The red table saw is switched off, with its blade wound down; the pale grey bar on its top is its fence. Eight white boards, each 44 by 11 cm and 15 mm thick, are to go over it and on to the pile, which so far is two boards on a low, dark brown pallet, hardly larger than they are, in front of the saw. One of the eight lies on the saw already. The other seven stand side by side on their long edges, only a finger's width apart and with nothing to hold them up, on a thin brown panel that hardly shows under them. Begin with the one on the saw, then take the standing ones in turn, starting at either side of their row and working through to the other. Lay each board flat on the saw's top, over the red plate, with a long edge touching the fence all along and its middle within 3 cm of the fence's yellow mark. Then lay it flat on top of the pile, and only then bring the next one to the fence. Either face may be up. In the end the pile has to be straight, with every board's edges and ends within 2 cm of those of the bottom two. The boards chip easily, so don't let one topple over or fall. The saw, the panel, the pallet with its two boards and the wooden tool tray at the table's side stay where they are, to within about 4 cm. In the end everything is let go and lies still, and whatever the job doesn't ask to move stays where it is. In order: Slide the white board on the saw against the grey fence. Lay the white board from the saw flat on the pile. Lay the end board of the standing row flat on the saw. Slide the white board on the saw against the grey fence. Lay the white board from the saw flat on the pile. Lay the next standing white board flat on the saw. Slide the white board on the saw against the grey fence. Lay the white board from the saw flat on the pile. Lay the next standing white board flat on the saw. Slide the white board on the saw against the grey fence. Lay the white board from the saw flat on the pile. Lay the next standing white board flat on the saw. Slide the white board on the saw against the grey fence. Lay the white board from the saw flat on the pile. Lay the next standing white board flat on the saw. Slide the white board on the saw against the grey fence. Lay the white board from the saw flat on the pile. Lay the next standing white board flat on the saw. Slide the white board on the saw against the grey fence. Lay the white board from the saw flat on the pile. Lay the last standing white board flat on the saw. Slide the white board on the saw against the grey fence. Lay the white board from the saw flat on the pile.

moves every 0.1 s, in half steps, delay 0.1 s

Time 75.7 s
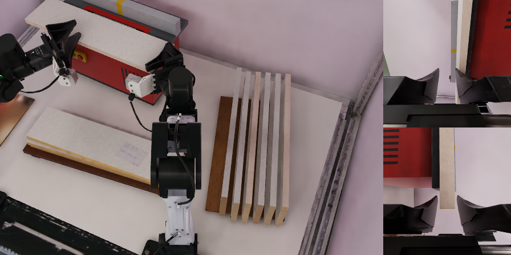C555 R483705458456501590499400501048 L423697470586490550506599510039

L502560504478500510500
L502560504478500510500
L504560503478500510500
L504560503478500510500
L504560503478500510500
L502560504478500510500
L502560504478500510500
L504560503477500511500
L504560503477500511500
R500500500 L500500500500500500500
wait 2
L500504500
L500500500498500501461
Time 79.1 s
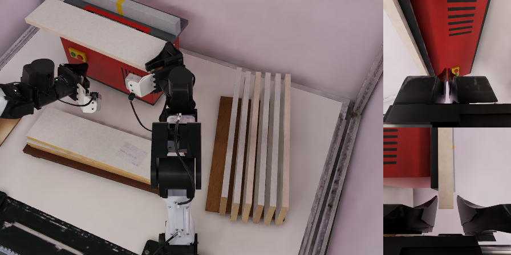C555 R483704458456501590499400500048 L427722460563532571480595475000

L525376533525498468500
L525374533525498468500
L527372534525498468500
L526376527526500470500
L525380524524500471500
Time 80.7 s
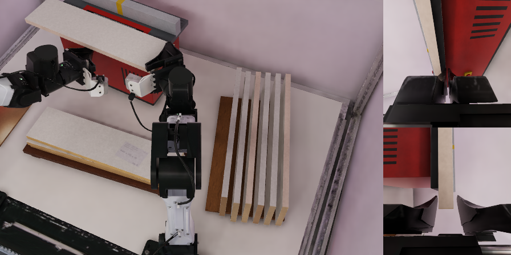C555 R483704458456501590499400500048 L431711466564522574489598481000

L500466500509500491500
L498466501509500491500
L498468501509500491500
L500472500507500492500
L500484500505500496500
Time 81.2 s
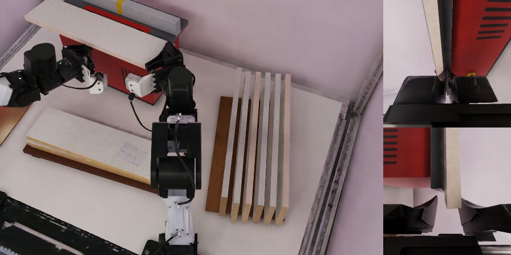C555 R483704458456501590499400500048 L431707466565517574492598484000

hold
L500506500
L500508500
L500508500
L500508500
L500508500
L500508500
L500508500
L500508500
L500508500
L500510500
L500512500
L499520498
L499528498
L499540498
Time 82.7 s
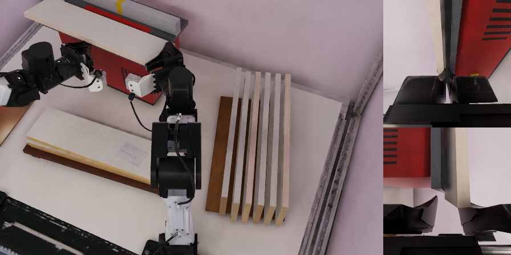C555 R483704458456501590499400500048 L431705466565515574494599485000

L499550498
L498558496
L498560496
L489552487
L479546479
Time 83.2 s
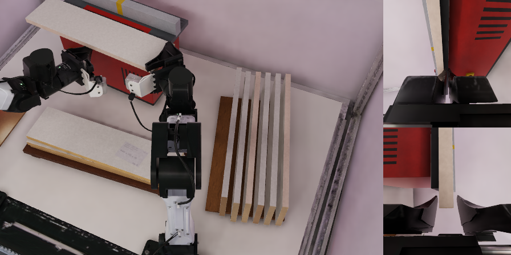C555 R483704458456501590499400500048 L431710466565514575494599486000

L456548472495504504500
L434544469495506507500
R499500498 L416526483498512505514
R498502496 L409516495499516503507
R496502495 L425524501498518505506
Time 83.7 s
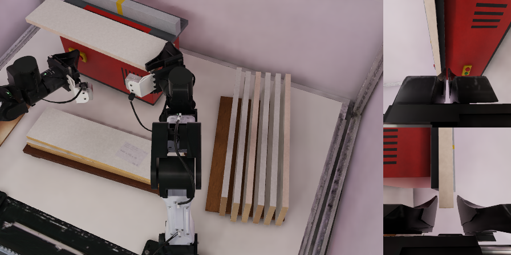C555 R483704458456501590499400500048 L417710464566509575498599490010

R494502492 L434538501495524507505
R494502487 L441544502494532510510
R492502484 L436546504491534509508
R492498484 L459544498491530509500
R489488481 L468544493488534508506
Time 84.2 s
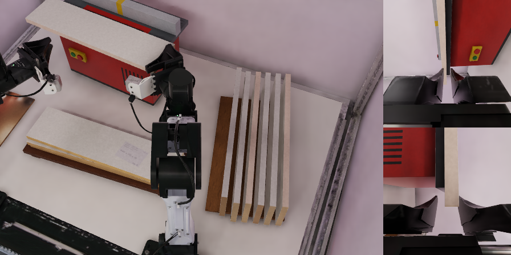C555 R483707458456503590499400503048 L398707470570504571498600496015

R485482478 L466548494487538506506
R483478473 L448548503487540506500
R486474476507502501500 L459548502485530505500
R486472476507502501500 L470546503487536504510
R489474477507502501500 L474534510487540502510
